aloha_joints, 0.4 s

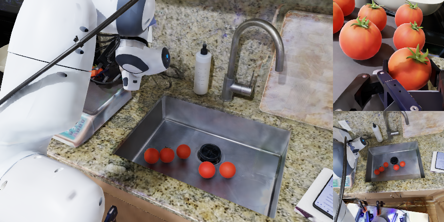R joints 6 35 18 -109 79 126 31, 544 421 262, -11 90 -42, 96 20 19, 57. Camera -92 -307 825, 66 41 -63, 53 -85 0
[0.103, 0.612, 0.310, -1.897, 1.372, 2.192, 0.547, 0.64]

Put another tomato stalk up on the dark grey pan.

[0.099, 0.598, 0.311, -1.910, 1.372, 2.188, 0.547, 0.86]
